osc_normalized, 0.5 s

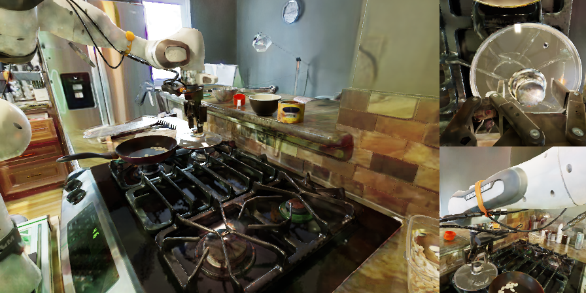R 591 242 115, -2 -1 -100, 2 100 -1, 69. Camera 177 -539 384, 52 77 -36, 83 -56 -2

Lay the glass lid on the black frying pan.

[-0.002, -0.006, -0.002, 0.002, -0.001, -0.004, 0.33]
